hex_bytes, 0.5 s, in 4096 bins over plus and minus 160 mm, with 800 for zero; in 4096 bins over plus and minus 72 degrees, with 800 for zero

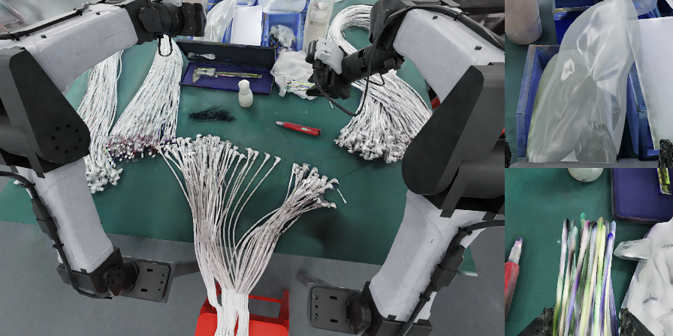R 129 416 401, -64 72 27, 21 -17 96, 35. L -190 348 591, 19 52 83, 98 -1 -21, 78. Camera 522, -5 92 39, 100 6 0

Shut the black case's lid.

7D57E38258077FB811FFF67F7FE9707FD7D67FB2A8
